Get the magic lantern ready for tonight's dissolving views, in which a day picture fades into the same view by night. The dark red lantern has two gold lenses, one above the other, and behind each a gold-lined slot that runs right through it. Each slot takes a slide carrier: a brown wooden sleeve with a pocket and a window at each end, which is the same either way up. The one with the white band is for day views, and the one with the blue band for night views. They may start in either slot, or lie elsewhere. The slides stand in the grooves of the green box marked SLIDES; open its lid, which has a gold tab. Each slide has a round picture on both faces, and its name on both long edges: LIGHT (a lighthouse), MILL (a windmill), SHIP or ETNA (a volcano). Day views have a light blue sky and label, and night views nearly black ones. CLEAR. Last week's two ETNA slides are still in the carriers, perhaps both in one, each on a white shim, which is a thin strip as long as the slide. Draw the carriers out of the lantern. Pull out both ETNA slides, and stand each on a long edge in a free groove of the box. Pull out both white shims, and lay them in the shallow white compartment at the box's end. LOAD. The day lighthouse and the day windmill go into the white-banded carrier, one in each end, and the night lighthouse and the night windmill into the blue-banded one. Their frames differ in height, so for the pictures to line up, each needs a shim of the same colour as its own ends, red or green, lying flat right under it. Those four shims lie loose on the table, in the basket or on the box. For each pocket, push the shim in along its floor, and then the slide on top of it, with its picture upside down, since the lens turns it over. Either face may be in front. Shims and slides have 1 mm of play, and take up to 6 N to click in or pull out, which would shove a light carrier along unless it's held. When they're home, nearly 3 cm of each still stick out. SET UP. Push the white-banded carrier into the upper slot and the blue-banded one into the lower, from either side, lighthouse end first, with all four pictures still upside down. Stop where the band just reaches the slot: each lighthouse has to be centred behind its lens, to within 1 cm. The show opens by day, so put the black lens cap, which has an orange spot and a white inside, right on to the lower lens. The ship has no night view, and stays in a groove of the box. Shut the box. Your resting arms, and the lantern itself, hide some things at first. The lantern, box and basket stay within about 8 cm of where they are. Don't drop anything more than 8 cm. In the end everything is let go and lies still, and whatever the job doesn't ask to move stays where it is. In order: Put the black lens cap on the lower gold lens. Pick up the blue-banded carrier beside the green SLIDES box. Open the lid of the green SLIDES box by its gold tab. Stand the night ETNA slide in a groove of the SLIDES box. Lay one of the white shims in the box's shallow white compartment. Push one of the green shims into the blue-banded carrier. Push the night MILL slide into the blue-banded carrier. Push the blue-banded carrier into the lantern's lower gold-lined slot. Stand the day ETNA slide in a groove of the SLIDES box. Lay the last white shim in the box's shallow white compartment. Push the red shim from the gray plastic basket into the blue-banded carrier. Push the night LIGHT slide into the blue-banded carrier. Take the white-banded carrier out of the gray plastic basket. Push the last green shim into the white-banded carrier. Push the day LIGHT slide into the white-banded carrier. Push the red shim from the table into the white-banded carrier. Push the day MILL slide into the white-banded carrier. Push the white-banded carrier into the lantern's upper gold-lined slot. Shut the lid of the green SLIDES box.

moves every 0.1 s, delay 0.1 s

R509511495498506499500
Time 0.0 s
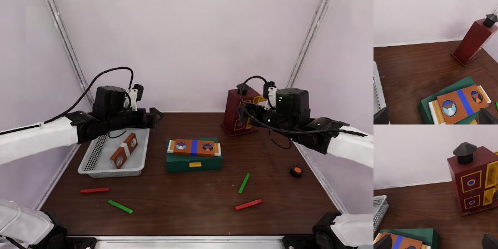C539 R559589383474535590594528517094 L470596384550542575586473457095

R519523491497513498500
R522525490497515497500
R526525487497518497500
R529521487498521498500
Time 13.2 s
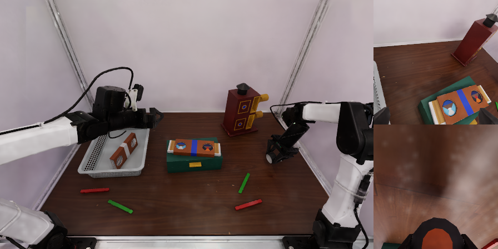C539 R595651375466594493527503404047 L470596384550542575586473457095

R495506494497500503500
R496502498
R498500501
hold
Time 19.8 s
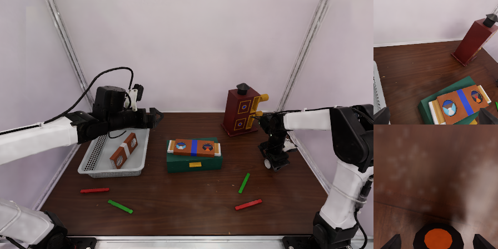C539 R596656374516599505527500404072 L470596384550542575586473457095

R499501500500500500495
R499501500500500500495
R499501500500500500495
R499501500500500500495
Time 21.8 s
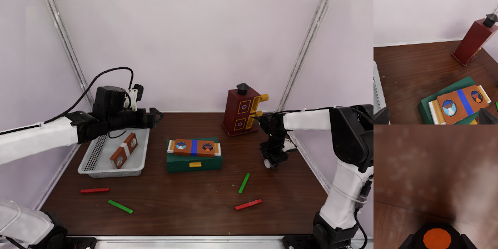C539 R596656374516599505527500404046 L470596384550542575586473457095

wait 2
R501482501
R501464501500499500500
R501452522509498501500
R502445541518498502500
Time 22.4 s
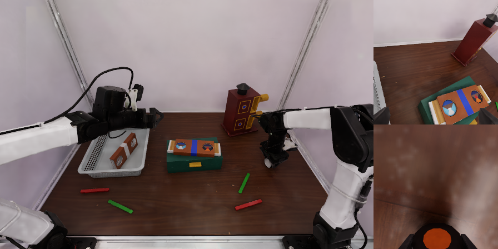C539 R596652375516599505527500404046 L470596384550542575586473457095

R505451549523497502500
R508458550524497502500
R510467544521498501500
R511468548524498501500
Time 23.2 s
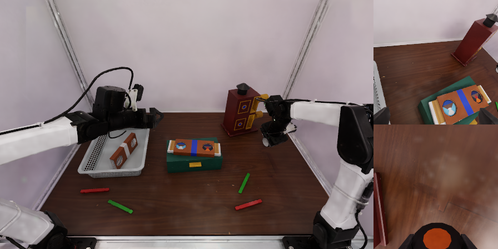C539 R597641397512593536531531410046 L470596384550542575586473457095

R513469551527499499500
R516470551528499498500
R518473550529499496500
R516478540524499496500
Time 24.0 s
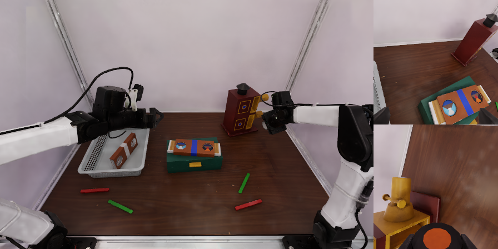C539 R604635419513570570534563431046 L470596384550542575586473457095

R527481550534500492500
R525477554534500492500
R521476553528500494500
R517476549522500496500
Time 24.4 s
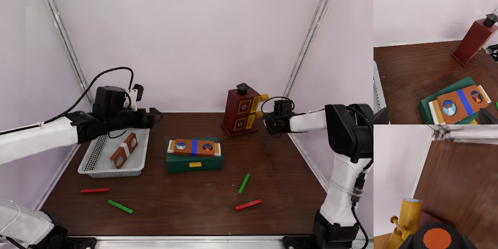C539 R610641431517554583538574444046 L470596384550542575586473457095

R513471547517500497500
R511464544516500498500
R510466537513499498500
R509471525511499499500
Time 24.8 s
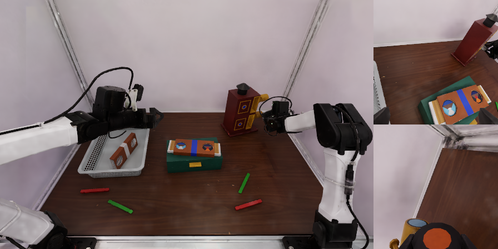C539 R612640441518548586539577449046 L470596384550542575586473457095

R509476521509499499500
R507477521509499499500
R506476523509499499500
R504476523509498499500
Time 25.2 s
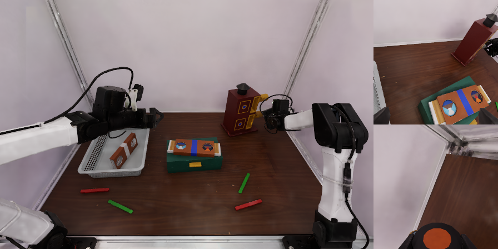C539 R614640445519547586538577449046 L470596384550542575586473457095

R505477520508498499500
R504478519508498499500
R503479518508498499500
R503480514507498499500
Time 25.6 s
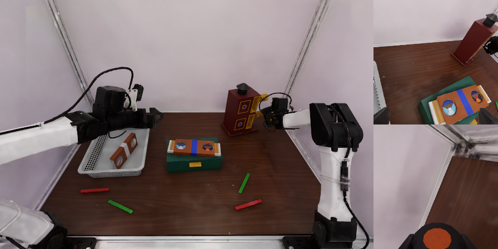C539 R614640448519545587538578451046 L470596384550542575586473457095

R503479512507498499500
R503477510507498499500
R503477510507498499500
R503477510507498499500
R503477510507498499500
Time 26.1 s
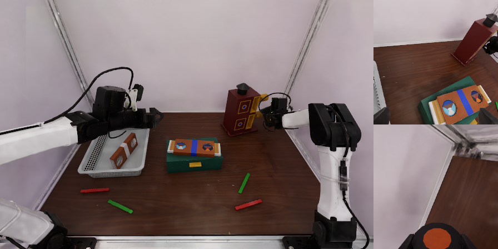C539 R614640449519545587539578451046 L470596384550542575586473457095

R504479509507498500500
R503484506505499500500
R502489504504500500500
R500492502
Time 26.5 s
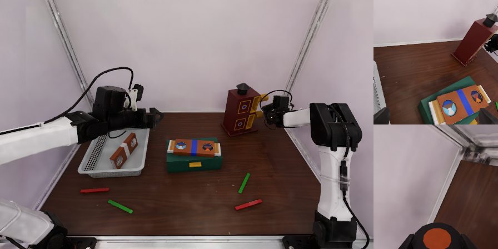C539 R615637451518542589539580454046 L470596384550542575586473457095

R498493502
R498496501
R498497500
R499497500
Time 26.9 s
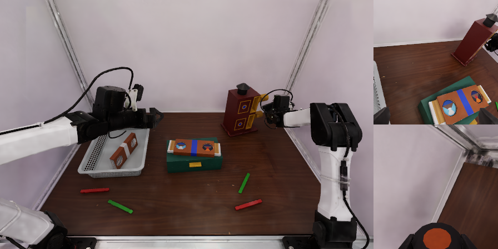C539 R615636451518540590539581456046 L470596384550542575586473457095

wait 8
R495499498
R490499496
R490499496
R489499496500500500500
R491499496
R494499496
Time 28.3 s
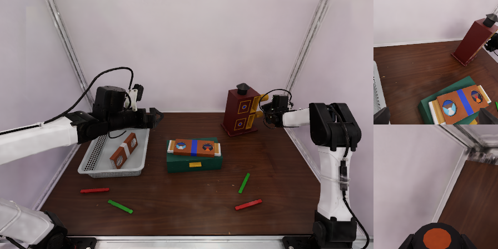C539 R613635451518540590540581456046 L470596384550542575586473457095

R497499496
R497499496
R496504498
R496507500
R496511501
R496514502
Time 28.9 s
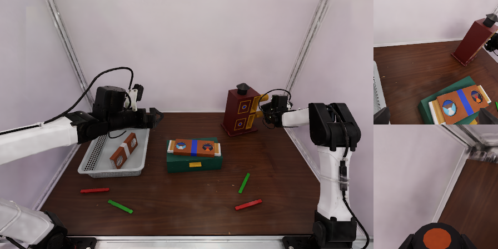C539 R613635451518539590540581457046 L470596384550542575586473457095

R497517503
R496521503
R496525503
R496529503
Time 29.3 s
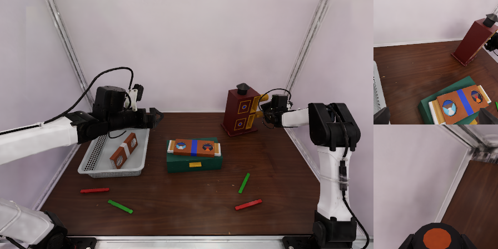C539 R613635452518538591540581458046 L470596384550542575586473457095

R496528503
R496523502
R496519502
R497516502
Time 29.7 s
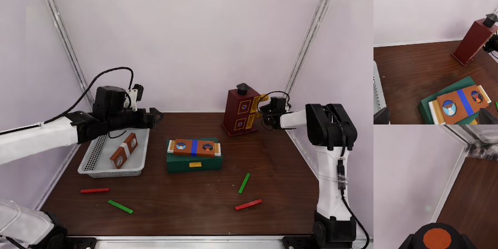C539 R612638452518539590540581457046 L470596384550542575586473457095

R497516502
R497517501
R497517501
R497516501
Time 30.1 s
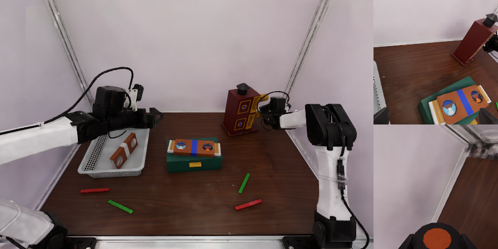C539 R612639453518539590540581457046 L470596384550542575586473457095

R498511500
R500503500
R501504499
R500504499
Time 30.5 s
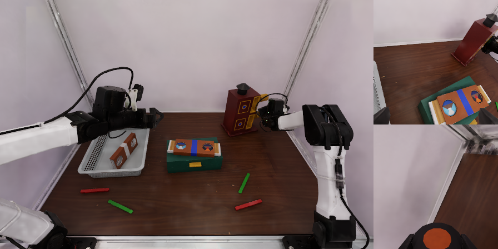C539 R612641453518539590539581457046 L470596384550542575586473457095

R500503499
R500503499
R500503499
R500503499
R500503499
R500503499
R500503499
R500503499
R500503499
R500503499
R500503499
R500503499
R500503499
R500503499
R498504499497497507500
R496505499495494513500
R492507498492490520500
R487509497490487524500
R483509496491487522500
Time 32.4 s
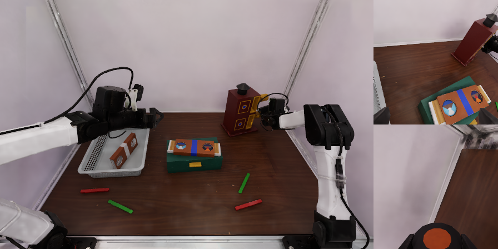C539 R612642453511544589531584455046 L470596384550542575586473457095

R481507494492488519500
R482505494494490514500
R481504493494491512500
R479504493495491510500
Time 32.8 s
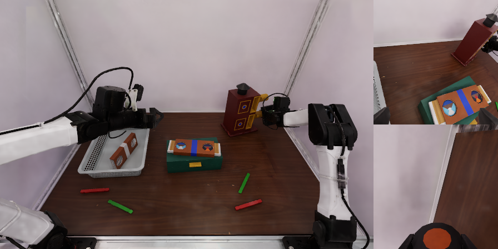C539 R611643453502548588521586453046 L470596384550542575586473457095

R477504492495490510500
R476504492495490509500
R474504492495489508500
R475503492495489507500
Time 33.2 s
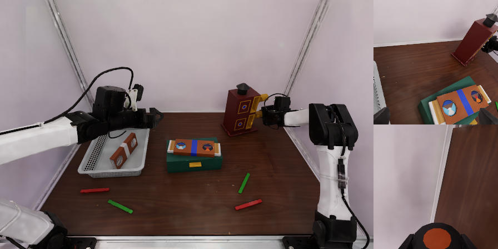C539 R611643453500548588518586453046 L470596384550542575586473457095

R475503493496489506500
R475503493496489506500
R476503493496490505500
R476503493496490505500
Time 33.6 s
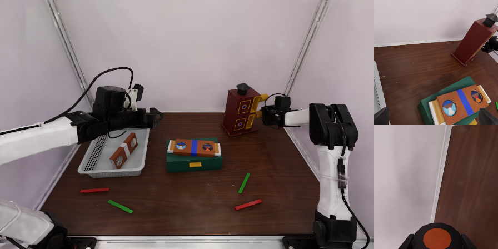C539 R611643453499549587517586452046 L470596384550542575586473457095

R476503493496490505500
R476503493496490505500
R476503493496490505500
R480503494496490505500
R484503495496490505500
R488502496496490504500
R492500498497491504500
R492500498498492503500
R493500499498493503500
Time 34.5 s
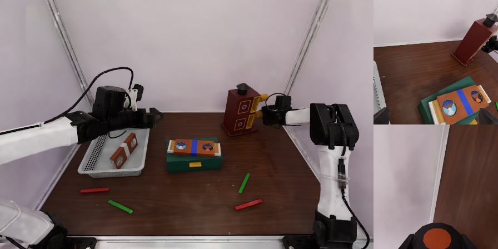C539 R610643453495551586516585451046 L470596384550542575586473457095

R493500499499494502500
R493500499499494502500
R491500498500494502500
R488500498500493502500
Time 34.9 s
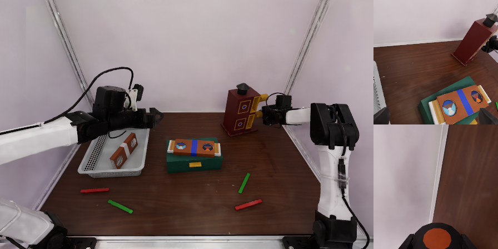C539 R610643453494551586516585450046 L470596384550542575586473457095

R485501497499493502500
R484501497499494502500
R482502496499494501500
R480502495499494501500
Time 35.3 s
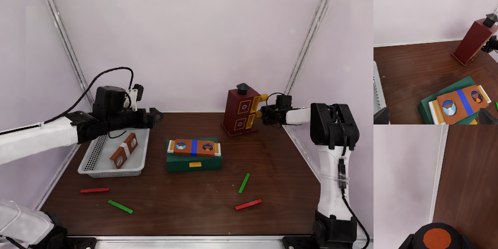C539 R609643453492551586516585451046 L470596384550542575586473457095

R479502495499494501500
R476502494499493502500
R473503494499493502500
R472503493499493502500
R472503493499493502500
R472503493499493502500
R472503493499493502500
R472503493499493502500
R472503493499493502500
R472503493499493502500
R473503493499493502500
R473503493499493502500
R473502492499493502500
R473501491499493502500
R474500490499493502500
R474499489499493502500
R475499489498493502500
R476499489498493502500
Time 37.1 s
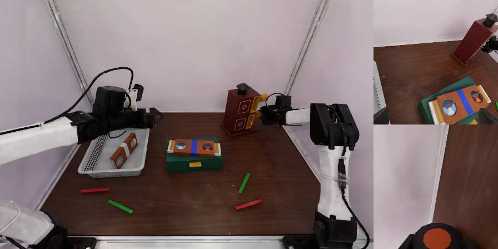C539 R608643453491551586516586451046 L470596384550542575586473457095

R478499490498494502500
R479499490498494502500
R479500490498494502500
R479499490498494502500
R479500490498494502500
R482499492498495501500
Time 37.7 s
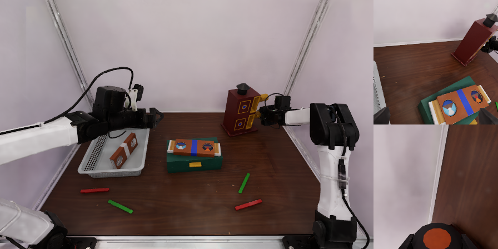C539 R605643452490551586517586451046 L470596384550542575586473457095

R487499494498495501500
R487499494498495502500
R488499494498496501500
R488499494498496501500
R492499496499497501490
R496499498499498500490
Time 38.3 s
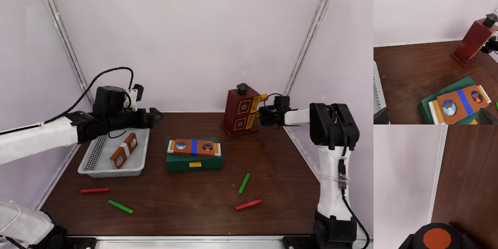C539 R605643452490551586517586451046 L470596384550542575586473457095

R498499499500499500490
R501500500
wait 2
R500500500500500500535
R500500500500500500535
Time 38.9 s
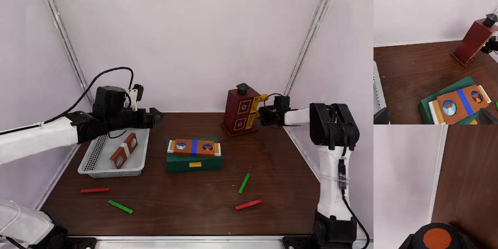C539 R605644451489551585517586451054 L470596384550542575586473457095

R502498501501501500527
R510493505503503499500
R515491506504504498500
R514491506504504498500
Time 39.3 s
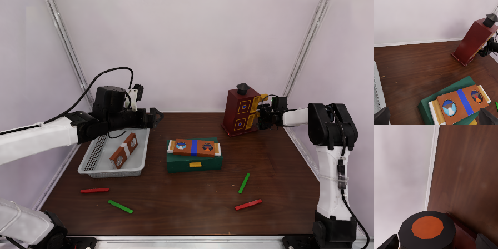C539 R601645450485553583517584449081 L470596384550542575586473457095

R512491506504504498500
R511491506504503499500
R509492505503503499500
R508489497503502499500
R505486488
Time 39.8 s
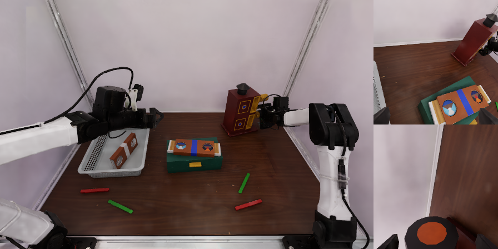C539 R604644451488552585517585451081 L470596384550542575586473457095

R504483480
R504478475
R504472478
R503472481503499500500
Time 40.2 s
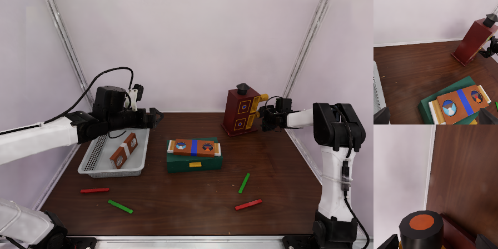C539 R606642445489552584516585450081 L470596384550542575586473457095

R501478483
R499487487
R498491488
R497493489
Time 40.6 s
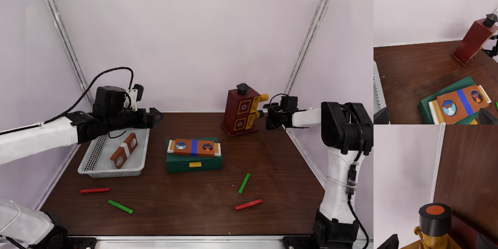C539 R607638442490551586517586451081 L470596384550542575586473457095

R497492487
R498488487
R499487487
R498487489
